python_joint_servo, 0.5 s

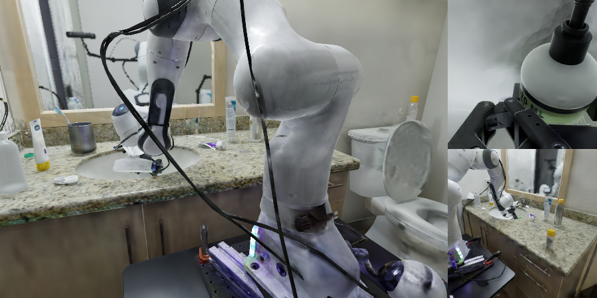R joints 19 51 -2 -99 -63 160 102, 670 192 -117, 40 -22 -89, 46 89 0, 68. Camera -332 271 306, 88 -36 -30, -38 -93 0
arm.servo_j([0.335, 0.895, -0.043, -1.725, -1.092, 2.794, 1.778])
arm.gripper.move(0.068)

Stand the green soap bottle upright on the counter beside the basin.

arm.servo_j([0.365, 0.481, 0.003, -2.113, -1.050, 2.726, 1.766])
arm.gripper.move(0.028)
